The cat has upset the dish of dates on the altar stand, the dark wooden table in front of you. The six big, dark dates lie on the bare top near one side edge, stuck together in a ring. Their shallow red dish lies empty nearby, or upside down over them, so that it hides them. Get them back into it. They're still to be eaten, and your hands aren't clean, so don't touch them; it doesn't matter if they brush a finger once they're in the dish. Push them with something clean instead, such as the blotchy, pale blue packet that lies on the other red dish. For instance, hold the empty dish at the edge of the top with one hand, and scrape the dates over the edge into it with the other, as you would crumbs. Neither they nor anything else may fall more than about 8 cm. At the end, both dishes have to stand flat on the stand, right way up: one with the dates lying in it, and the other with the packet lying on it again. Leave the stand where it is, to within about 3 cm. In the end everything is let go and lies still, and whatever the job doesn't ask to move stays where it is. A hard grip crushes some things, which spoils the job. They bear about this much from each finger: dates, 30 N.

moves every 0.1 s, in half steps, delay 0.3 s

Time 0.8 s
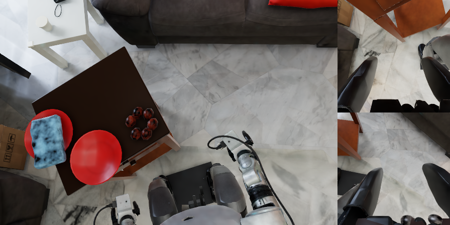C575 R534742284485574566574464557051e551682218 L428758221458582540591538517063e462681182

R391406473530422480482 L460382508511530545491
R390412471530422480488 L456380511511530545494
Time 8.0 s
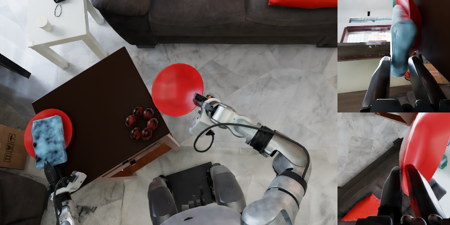C575 R504706310460577550423443527007e557665259 L384704263453510588502599489024e434672198

R511496510 L501492509
R511494510 L501492504
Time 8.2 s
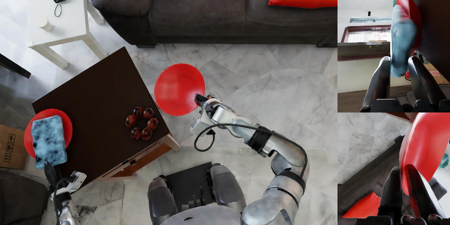C575 R504709311461577551422443527007e557665258 L384704263453510588502599489024e434672198

R510494509 L499494502
R508494509 L499494502
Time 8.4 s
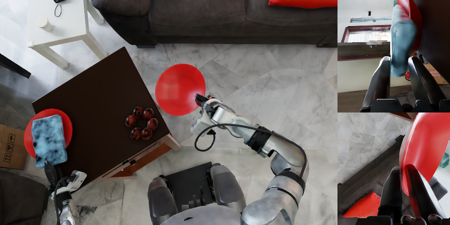C575 R505709311462577551422444527007e557665258 L384703263453510588502599490024e434672198

R508494509 L499496502
R506496506
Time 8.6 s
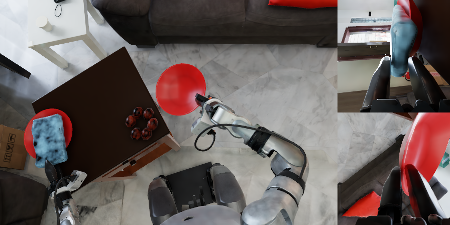C575 R505709311462577551422444527007e557665258 L384703264453509588502600490024e434672198

R503496503
hold
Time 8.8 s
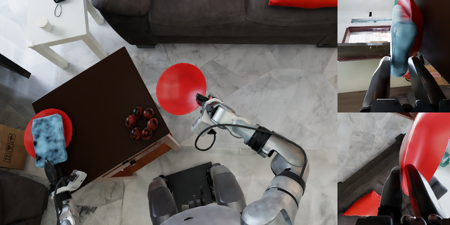C575 R505709311463577552422444527007e557665258 L384703264453509588501600490024e434672198

hold
hold
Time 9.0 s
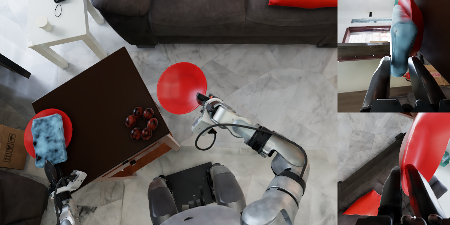C575 R506709312463577553422444527007e557665258 L384703264454509588501600490024e434672198

hold
L500500500500500500514
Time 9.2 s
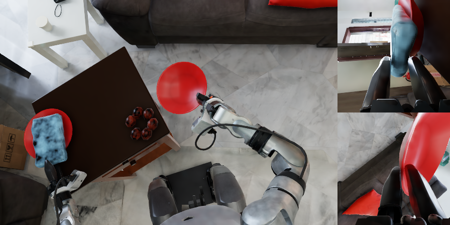C575 R506708312463576553422444527007e557665258 L384703264454509588501600491024e434672198

L500500500500500500513
L498500499500500500511
L499504497
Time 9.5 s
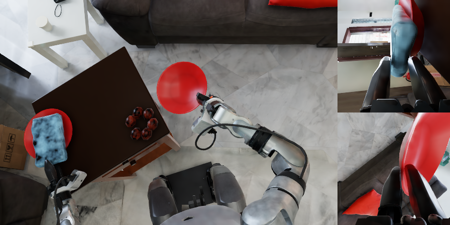C575 R506708312463576553422444527007e557665258 L384703264454509588501600491025e434672198

L499504497
L501506498
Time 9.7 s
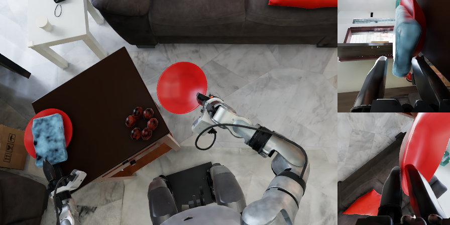C575 R506708312463576553422444527007e557665258 L384702264454508588501600492036e434672198

L501504498
L500504500
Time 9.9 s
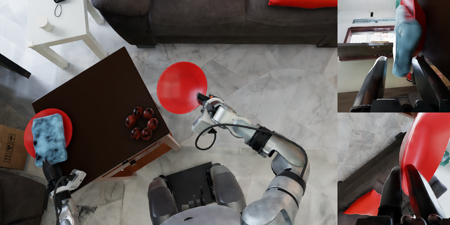C575 R506708312463576553422444527007e557665258 L384702264454508588501600492036e434672199

L499504504
L498504506
L498504508
L498504506
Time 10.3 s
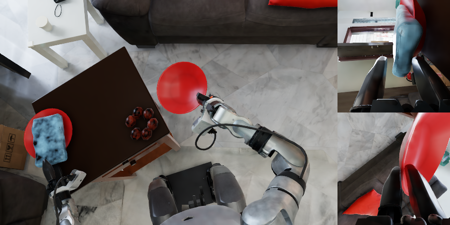C575 R506708312463576553422444527007e557665258 L384702264453508588501600491036e434672199

L499502502
L502502501501500498464
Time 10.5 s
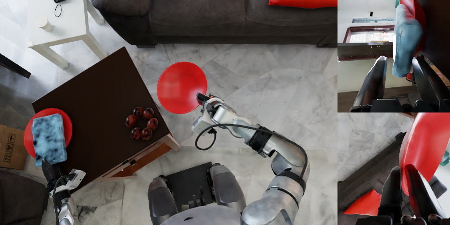C575 R506708312463576553422444527007e557665258 L383702265453508588501600491036e434672200

L502502501500500500464
L502502501500500500475
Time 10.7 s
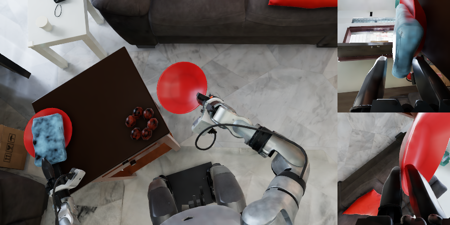C575 R506708312463576553422444527007e557665258 L383702265453508588501600491036e434672200

L502502501500500500475
L504502501501500498476
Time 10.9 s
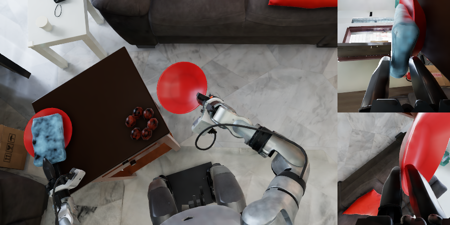C575 R506708312463576553422444527007e557665258 L383703265453508588501600491025e434672200

L502500501
hold
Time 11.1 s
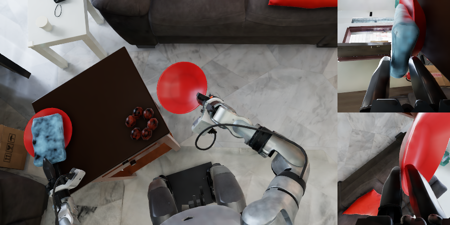C575 R506708312463576553422444527007e557665258 L383703265453508588501600491025e434672200

hold
hold
L500494500502500501490
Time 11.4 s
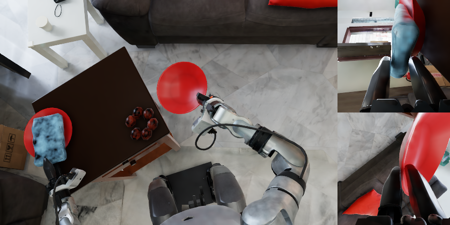C575 R506708312463576553422444527007e557665258 L383703265453509588501600491025e434672200

L500490500504500501490
L500476500508500502490
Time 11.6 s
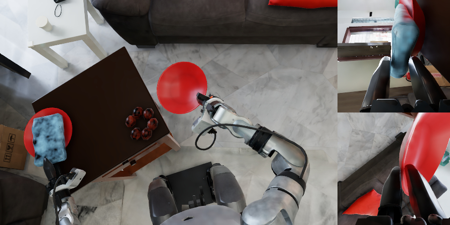C575 R506708312463576553422444527007e557665258 L383703265453509588501600491025e434672200

L498464499511500504490
L501450498508508507490
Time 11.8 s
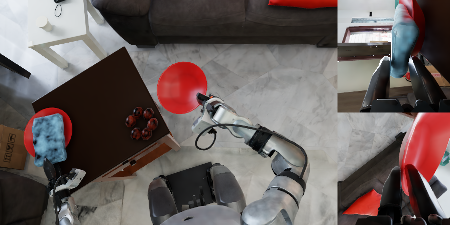C575 R506708312463576553422444527007e557665258 L384703265454509588502600491025e434672200

L502442494506516508490
L514440490495530509490
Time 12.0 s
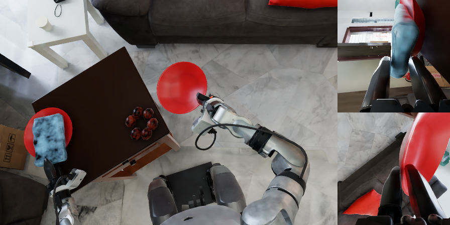C575 R506708312463576553422444527007e557665258 L385702265454508589502600493025e434672198

L525446489487538508490
L538454487479546508490
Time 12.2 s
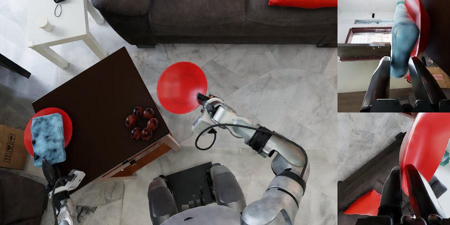C575 R506708312463576553422444527007e557665258 L384697264457506590499600493025e433670196

L540456488477550507490
L550464487475552507490
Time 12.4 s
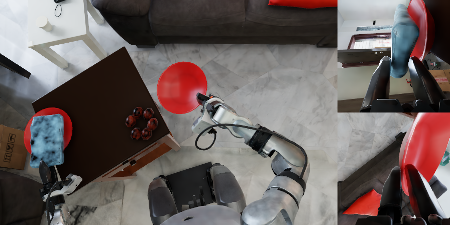C575 R506708312463576553422444527007e557665258 L386694262467510594495599488025e431665193

L554472484472552508490
L560482484473552506490
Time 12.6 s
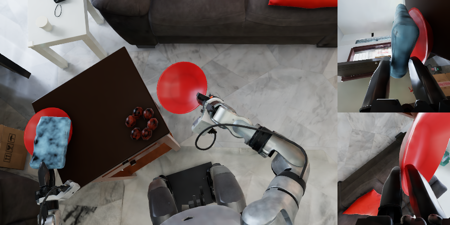C575 R506708312463576553422444527007e557665258 L390690261482517597491598481025e428660192

L563482487473552506490
L567488488470552507490
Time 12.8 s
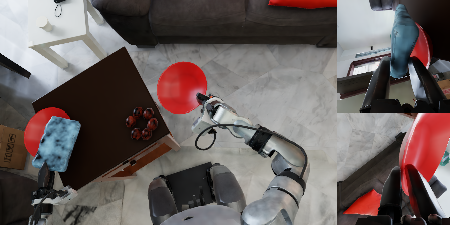C575 R506708312463576553422444527007e557665258 L394688260493523597486596476025e426656192

L571490489470552509490
L569494495472546508490
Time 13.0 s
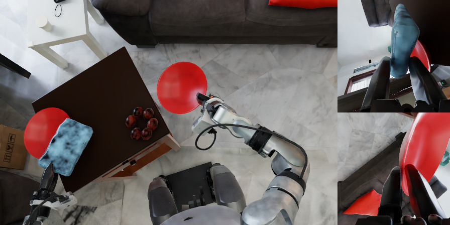C575 R506708312463576553422444527007e557665258 L400686259509531595480594471025e425651193

L563498493475540507490
L545500496482528505490
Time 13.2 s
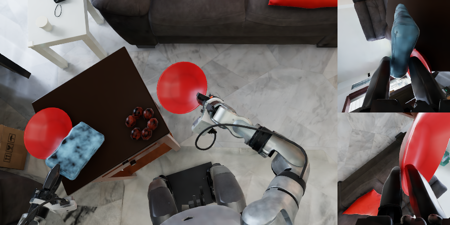C575 R506708312463576553422444527007e557665258 L408685258527542587470589466025e424646195

L530500497488520505490
L511498499495510503490
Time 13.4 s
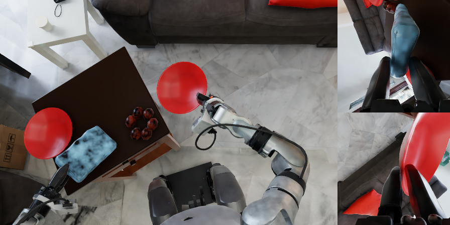C575 R506708312463576553422444527007e557665258 L413685258535548581465587464025e423645196

L500496500
L493494502
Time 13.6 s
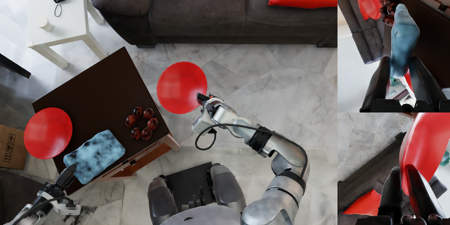C575 R506708312463576553422444527007e557665258 L418686258542553573461584462025e423644197

L493494502
L492492504
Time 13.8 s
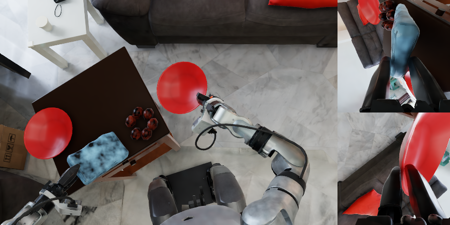C575 R506708312463576553422444527007e557665258 L419686257544554571459583462025e423643197

L492492504
L494492504
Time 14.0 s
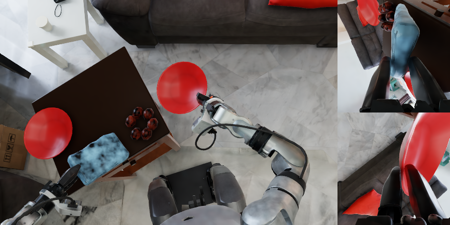C575 R506708312463576553422444527007e557665258 L419686257544555571459583462025e423643197

L496494505
L497494503
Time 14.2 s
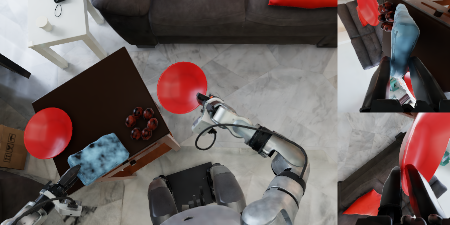C575 R506708312463576553422444527007e557665258 L419686257544555571459583462025e423643198

L497496501
hold
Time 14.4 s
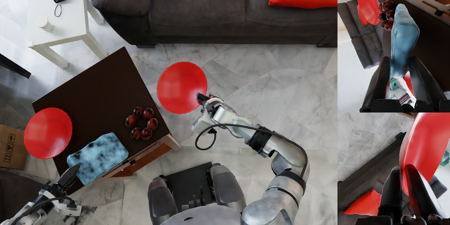C575 R506708312463576553422444527007e557665258 L419686257544554572459583462025e423643198

hold
hold
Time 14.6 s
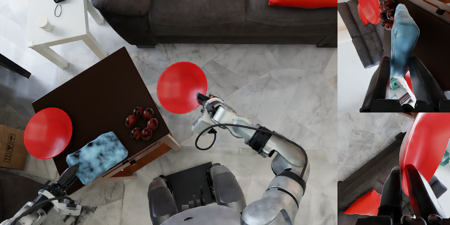C575 R506708312463576553422444527007e557665258 L418685258544554572459583463025e423643198

hold
R498502499 L505504504499498502490
R496502499 L512508508501496503490
R490506497499500497494 L525514519501494504490
R485508493497500495494 L536512533504492506490
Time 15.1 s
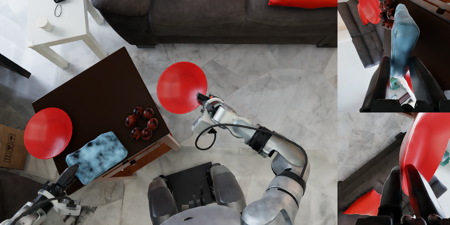C575 R506708312463576553422444527007e557665258 L418685258543554573459583462025e423643197

R482510492496498494494 L547508549504494506490
R483508494498500493494 L555506558507496504490
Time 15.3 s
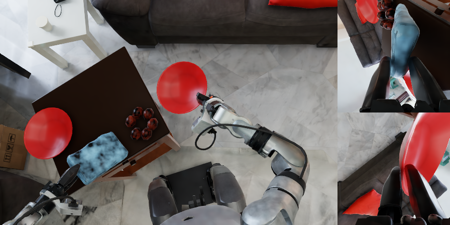C575 R506709312463576553422444527007e556666258 L420687258541555573459582460025e423643196

R486506498 L561502564
R492504499 L563504560500502500490
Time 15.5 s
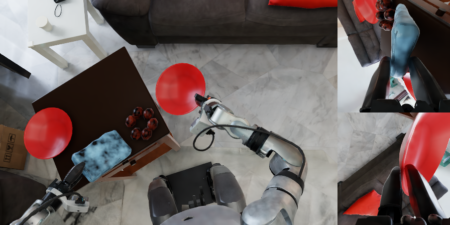C575 R504709311464578552421445528007e555666259 L423689261538556573458581459025e423644194

R496502501 L563502558
L561504553498504499490
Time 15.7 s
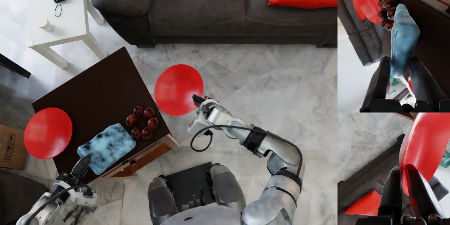C575 R503710310466579551420447528007e554666259 L428689267537555575458582461025e423646195

L554506547498504499490
L551506544498506499490
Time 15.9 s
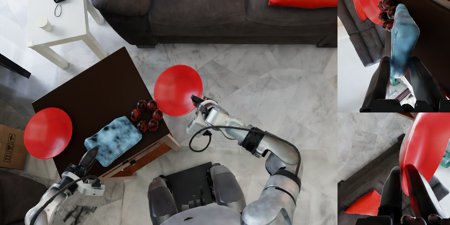C575 R503710310466579552420447528007e554667259 L433688273537554575457582462025e423649197

R496498501 L544508539498508499490
R492496499 L541510536498508499490
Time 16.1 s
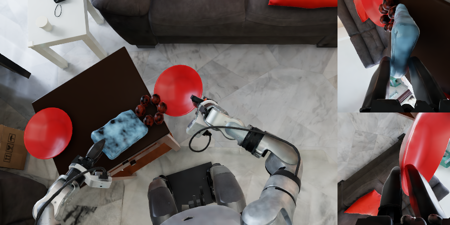C575 R503710310466579552420447528007e554667259 L438688277538555575457582462025e423652200

R492494499 L537512535498510499490
R493494502 L531516533497510501490
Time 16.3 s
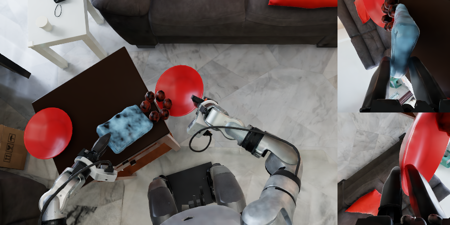C575 R503711310468579552419448529007e554667259 L440688280539555574456582462025e424654203

R493494502 L535518534498510499490
R493494502 L537520535499512502490
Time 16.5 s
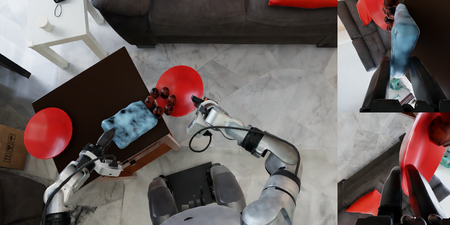C575 R503711310468580551419449529007e554667259 L443689283541555573456582463025e424656206

R496496501 L544514539500512500490
R496498501 L545508542502514501490
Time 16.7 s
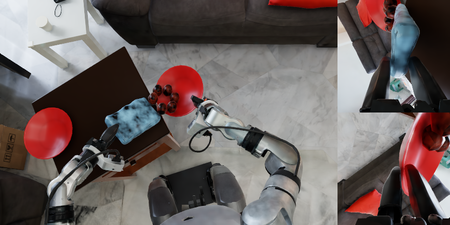C575 R503711310468579551419449529007e554667259 L445690287542555572455582463025e425659211

R499502497497500501494 L541506534500512500490
R501504498497500503494 L537500529500510500490
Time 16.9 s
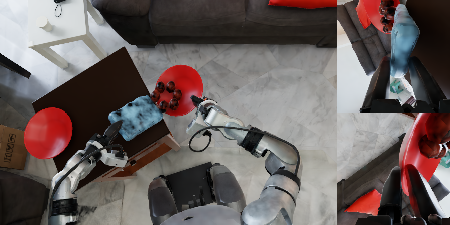C575 R503711310467579552419448528007e554667259 L447691290543555571455582464025e426660214

R503510499494498511494 L524498512500508500490
R503518497490498518494 L514494496
